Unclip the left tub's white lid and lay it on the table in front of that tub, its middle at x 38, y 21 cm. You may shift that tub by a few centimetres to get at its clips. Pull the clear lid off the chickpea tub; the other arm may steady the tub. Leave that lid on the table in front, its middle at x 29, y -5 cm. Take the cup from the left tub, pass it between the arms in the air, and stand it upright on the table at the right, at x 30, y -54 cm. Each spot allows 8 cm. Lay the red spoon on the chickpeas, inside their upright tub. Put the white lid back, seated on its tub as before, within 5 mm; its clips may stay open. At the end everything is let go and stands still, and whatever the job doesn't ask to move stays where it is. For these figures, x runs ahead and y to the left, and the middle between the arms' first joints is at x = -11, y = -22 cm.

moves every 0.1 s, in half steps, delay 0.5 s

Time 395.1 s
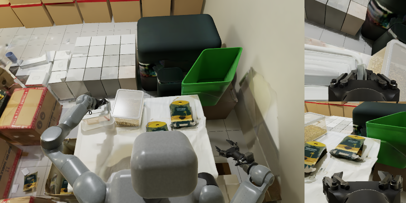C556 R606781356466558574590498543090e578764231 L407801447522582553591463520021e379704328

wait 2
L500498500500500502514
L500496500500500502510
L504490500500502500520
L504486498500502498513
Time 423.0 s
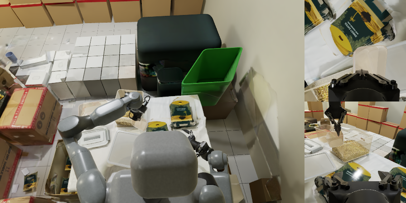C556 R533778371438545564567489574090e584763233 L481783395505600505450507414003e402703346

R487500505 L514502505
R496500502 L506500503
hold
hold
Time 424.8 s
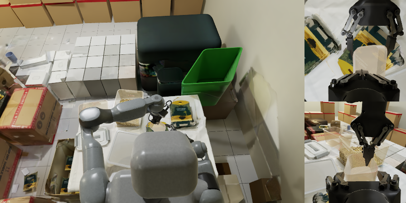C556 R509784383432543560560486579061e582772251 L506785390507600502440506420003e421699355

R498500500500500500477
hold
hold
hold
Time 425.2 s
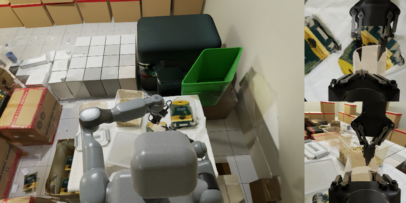C556 R509785383432543559560486579043e582772251 L506785390507600502440506420004e421699355

hold
L500500500500500500523
L500500500500500500523
L500500500500500500518
L500500500500500500505
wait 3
L498492500
L498484500
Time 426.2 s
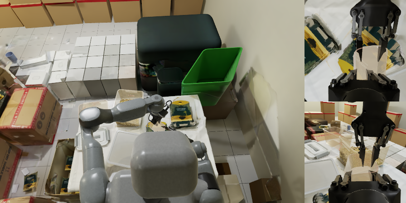C556 R509785383432543559560486579043e582773251 L506785390507600502440506420024e421699355

L498464500e500454502
L496448500e498438500
R516504498 L489444509
R530508497500502502490 L487452505
R569524493497504506490 L477470506502502504528
R598538488497506508490 L469482511504506504528e491450493
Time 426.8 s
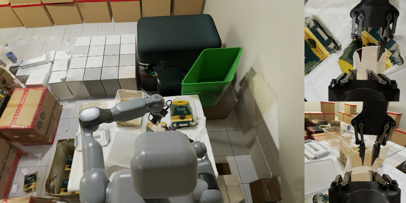C556 R509785383432543559560486579043e582772250 L507782389508600501440505420024e420696355

R628550487495510508490 L448498517505508507520e479450488
R634552483495510510490 L429506527507508509505
R640552484495510510490 L417512528507508511500
R638554484495510508490 L411512529507510511500
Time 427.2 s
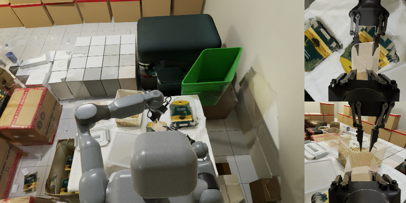C556 R514784383431540560561487579043e583771248 L504773390507600502439506421032e419687354

R638554486497510508490 L408510531507512511500e462472478
R636554486497510510490 L410512531507512511500e464470478
R626570488495508508490 L409512529507510511500
R611584491495508506490 L407514529507510511500
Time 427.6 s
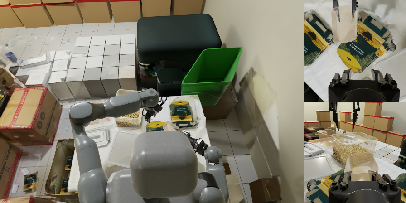C556 R538792380431535563565493575043e585767241 L492773395501600505434505425051e414681352

R581598496498506504490 L409512529507510511500
R556606500 L411512529507512511500
R530588501 L411512529507512511500
R520564502 L409512527507510511500
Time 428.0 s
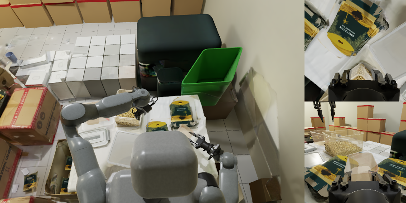C556 R565804377432531567570498572043e588765241 L472776402494599511427503432051e405677347

R510538503 L409512527507510509500
R504530500 L409512527507510509500
R500516500498498500540 L409512527507510511500
R500506498498500500540 L411512529507512511500
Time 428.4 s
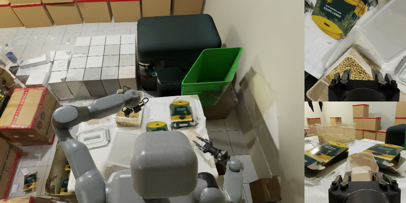C556 R576822377433531568571499570043e590767246 L453778408487598517421500439051e398676342

R500500500500500500540 L408512531507510511500
R500500500500500500521 L404512531507508511500
R500502498500500500507e512492497 L409514529507510509500
Re514492497 L407518529507508509500e465524472
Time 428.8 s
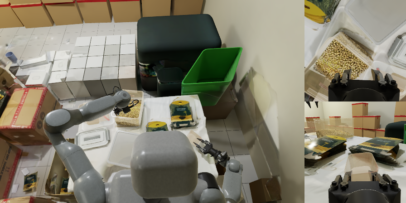C556 R576827377433531568571500570048e590768249 L438780413483596523417498444051e392676338

R510500485 L409526527505506507500e470532477
R520494480 L415538526504504504500
R540480464 L419544526
R553470451 L419552524
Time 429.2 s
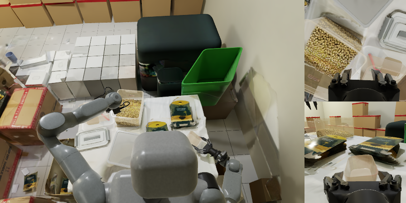C556 R576826378433530568572500570088e590768249 L420783419478593529413495452051e386678334

R553452451 L430548519
R544436458e539450454 L438540516
R527442475e538454464 L461526510e496526498
R518464480 L471518507e494522497
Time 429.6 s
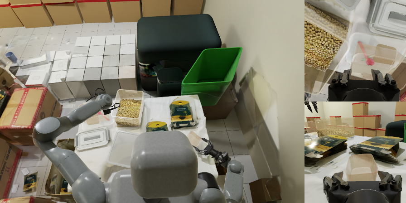C556 R579825374433531568571500570088e593765246 L404789425476591534411493455051e382682330

R507480491 L488510503
R502492498 L494504501
R498496502
R498496502
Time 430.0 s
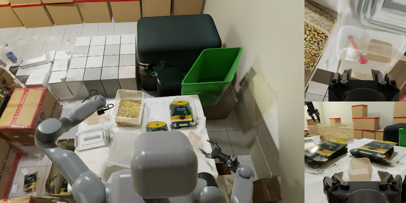C556 R588814365433531568571500570088e597759239 L393797429475591533411492455051e381687330

R498496502
hold
hold
hold
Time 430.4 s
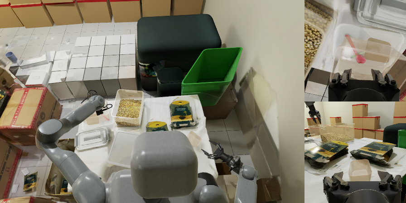C556 R589813364433531568571500570088e599757237 L392798429475591533411492455051e381688330

hold
hold
hold
L496512504
L491526509
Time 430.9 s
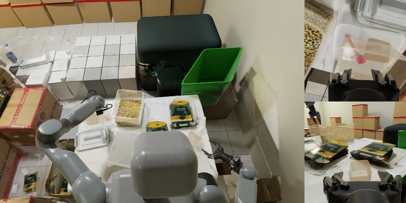C556 R589812365433531568571500570088e599756237 L392798429475591533411492455051e381689331

L486548517
L484562520
L482556516
L480554516
L480560522
L482556518
L478556518e526552517
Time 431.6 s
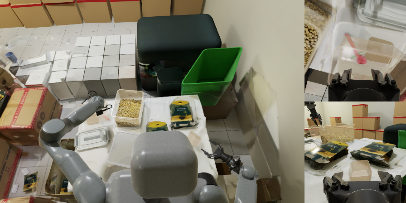C556 R589812365433531568571500570088e599756237 L389807433476591533411493455051e384694334

L479560524e532558517
L484552517
L487536513
L488526515
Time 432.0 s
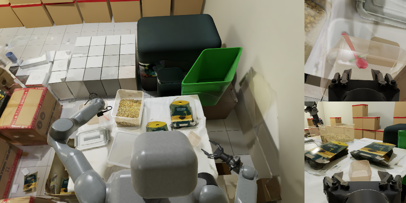C556 R589812365433531568571500570088e599756237 L386818436476591533411493455051e389701338

L493526511
L493524507
L493520507
L495518508
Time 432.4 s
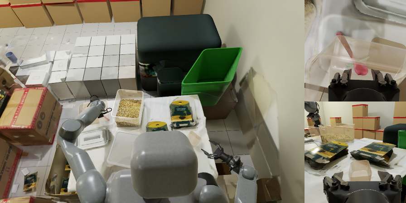C556 R589812365433531568571500570088e599756237 L383828440476591533411493455051e395710341

L497510506500502502478
L498502502500502502478
L500502498498500500484
L502502498498500500491
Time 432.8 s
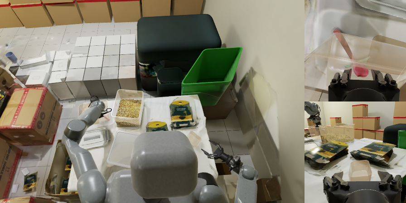C556 R589812365433531568571500570088e599756237 L382832442476591533411493454051e398713342

L502502498500500500491
L504502498500500500491
L504494498
L502484500
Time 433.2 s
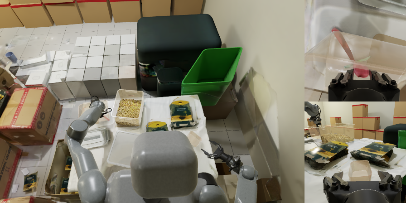C556 R589812365433531568571500570088e599756237 L381833442475591533411492455039e399715343

L502470502
L497460506
L499442508
L499428510
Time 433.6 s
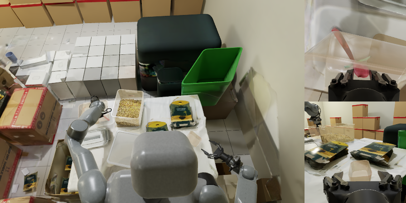C556 R589812365433531568571500570088e599756237 L382833442475591533411492455039e399714342

L503408512
L503400508
L505396507
L506396505e466454477
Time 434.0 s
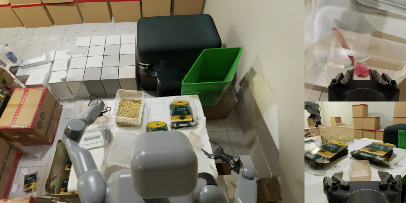C556 R589812365433531568571500570088e599756237 L381826442475591532411491455039e396709342

L506420505e476468479
L506444505
L504474502
L502488502
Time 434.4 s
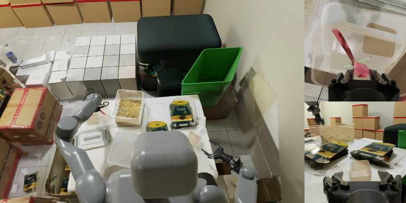C556 R589812365433531568571500570088e599756237 L381805443475591532411491455039e390699339

L500496502
hold
L500496502
L500496502
